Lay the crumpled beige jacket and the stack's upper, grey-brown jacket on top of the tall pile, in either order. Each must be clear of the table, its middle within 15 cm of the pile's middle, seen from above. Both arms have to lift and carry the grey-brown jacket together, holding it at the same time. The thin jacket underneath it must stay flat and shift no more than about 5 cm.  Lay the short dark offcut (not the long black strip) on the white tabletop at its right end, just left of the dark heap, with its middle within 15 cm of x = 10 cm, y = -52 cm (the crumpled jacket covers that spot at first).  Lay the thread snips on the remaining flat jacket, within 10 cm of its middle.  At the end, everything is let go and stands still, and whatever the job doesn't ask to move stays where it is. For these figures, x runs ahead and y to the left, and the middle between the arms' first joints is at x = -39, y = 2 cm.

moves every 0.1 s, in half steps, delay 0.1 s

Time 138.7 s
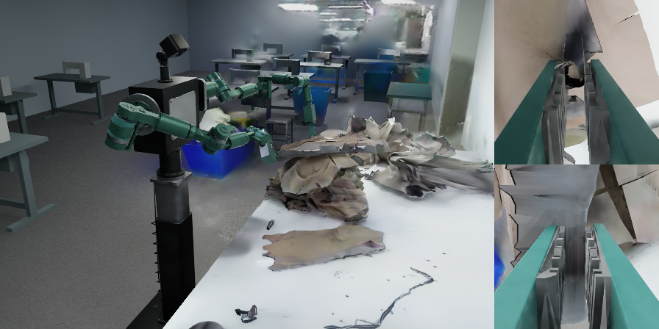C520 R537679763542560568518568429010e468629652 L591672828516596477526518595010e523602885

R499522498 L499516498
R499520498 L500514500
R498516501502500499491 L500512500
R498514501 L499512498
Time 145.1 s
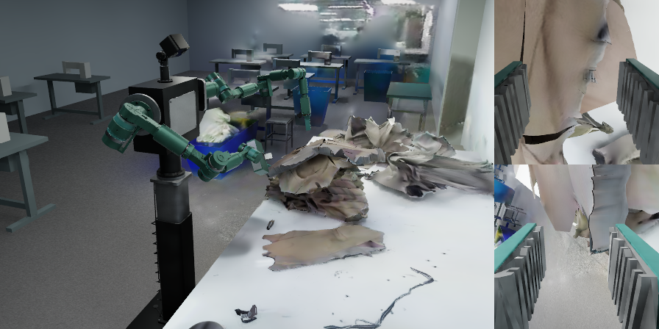C520 R525681748537548579525577441030e466646625 L583659825514597479516518597044e523601885

R494494483 L489488487500496500500
R494494483 L486488484501494502500
R493494481 L483488483501494502500
R491494480 L483488483503494501500
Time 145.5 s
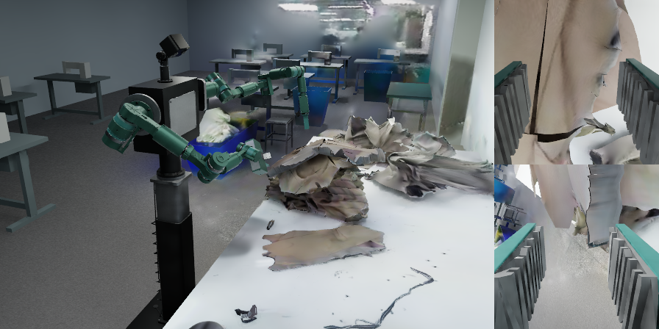C520 R523679745537548579525577441030e467646621 L580656822514597480512518598044e524600885

R491494480 L485488482503494501500
R493494481 L485488482501494502500
R493494481 L483488483
R492494484 L486490486500496500500
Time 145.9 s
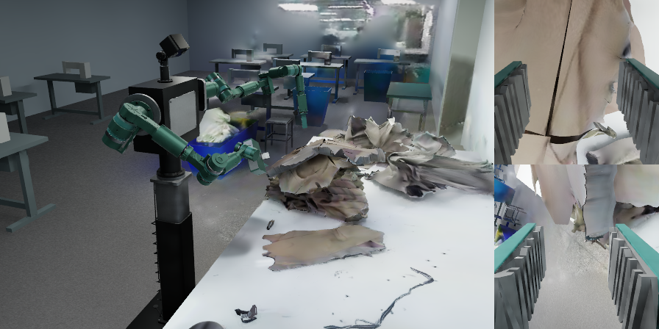C520 R521678741537548579525577441030e467646617 L577654818513597482508518598044e525597883

R494496483 L488490485503494501500
R493496481 L485488482503494501500
R493494479 L485488480501494502500
R493494479 L485488482501494502500
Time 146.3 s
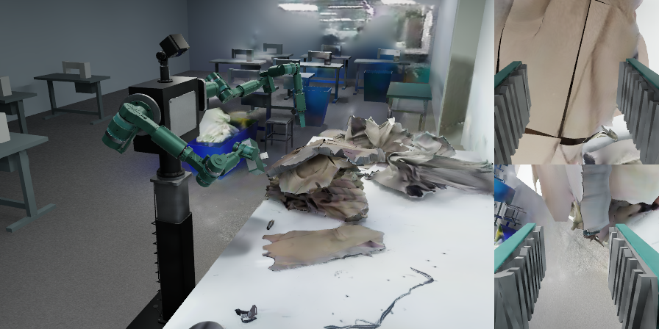C520 R519676737537548579525577441030e466646612 L573651813513598483502517599044e527594881

R493494479 L485488482501494502500
R493494479 L483488483501494502500
R493496479 L483488483503494501500
R494496483 L486490484
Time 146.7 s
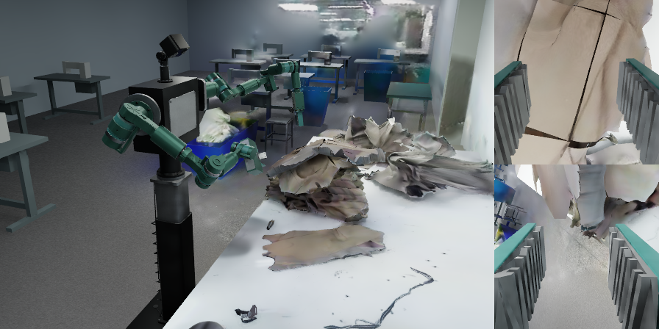C520 R518675733537548579525577441030e466645608 L570649810512598485498516599044e528592879

R494496483 L488490483500496500500
R493494481 L485488482501494502500
R493494481 L485488482501494502500
R494496483 L486488484503494501500
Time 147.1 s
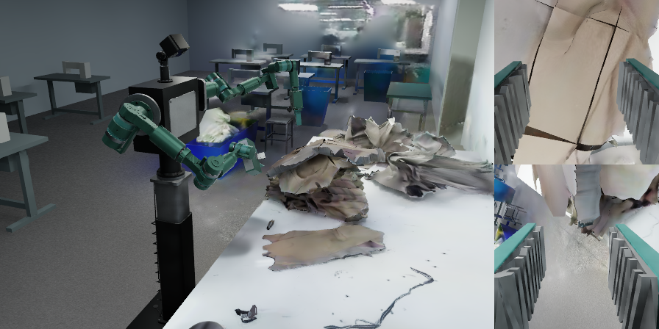C520 R516674730537548579525577441030e465645604 L567647806512598485494515599044e529588877

R495496485 L486490486503496501500
R495496487 L489492487500496500500
R495496487 L490492489
R496498489 L492492490501496502500
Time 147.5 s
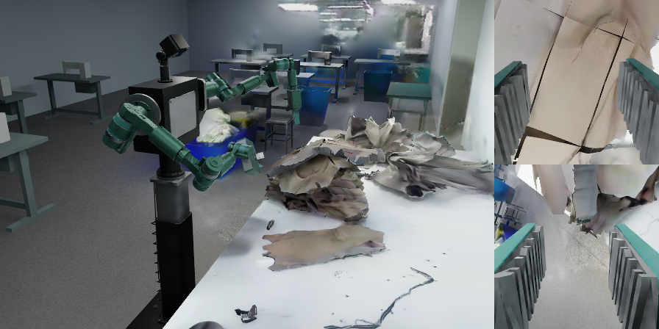C520 R515673727537548579525577441030e465645601 L564645803512598487491515598044e530586875

R497498491 L492494490
R497496491 L492494490500498500500e507504491
R497498492 L495496493e506506494
R499498492 L494500496503498501500
